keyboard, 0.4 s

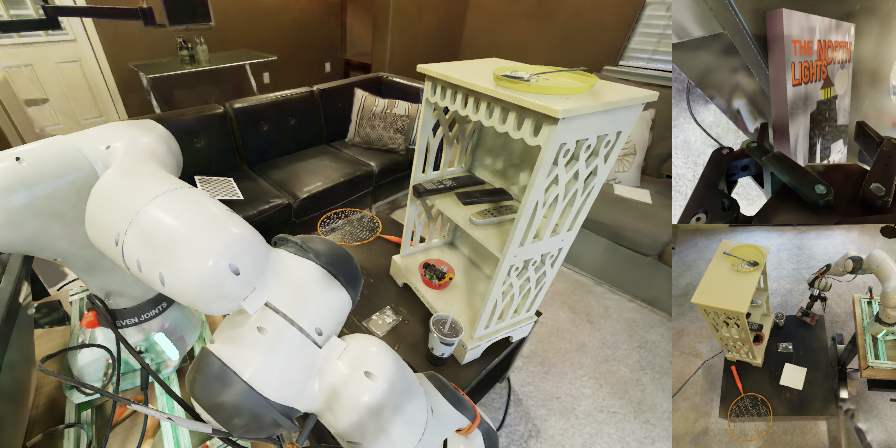R 175 880 339, -6 73 68, -3 -68 73, 83. Camera 900, -1 58 81, 100 1 0

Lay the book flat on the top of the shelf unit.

> a1 f3 w6
